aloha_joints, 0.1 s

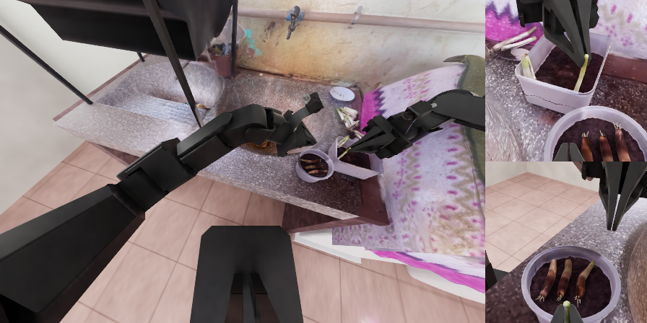R joints -71 67 89 -88 -10 71 -59, 427 -266 104, -27 93 -25, 96 29 3, 2. L joints 41 -11 -56 102 53 -23 -47, 441 -157 113, -1 -93 -38, -100 1 0, 1. Torso joints 60. Base. Camera 217 26 398, 50 0 -87, 0 -100 0
[0.711, -0.195, -0.984, 1.777, 0.924, -0.405, -0.821, 0.01, -1.232, 1.173, 1.545, -1.541, -0.170, 1.239, -1.030, 0.02, 0.060, 0.000, 0.000, 0.000]

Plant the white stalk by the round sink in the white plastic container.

[0.711, -0.195, -0.984, 1.777, 0.924, -0.405, -0.821, 0.01, -1.225, 1.170, 1.547, -1.536, -0.152, 1.227, -1.046, 0.02, 0.060, 0.000, 0.000, 0.000]
